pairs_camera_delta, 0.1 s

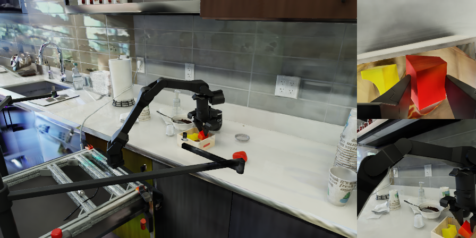R 124 69 1292, 8 89 45, 56 34 -76, 30. Camera 616, 0 -93 -38

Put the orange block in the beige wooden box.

position x=+0 y=+3 z=+2 rotation rx=+0.0 ry=-0.1 rz=-0.2 grip=-5
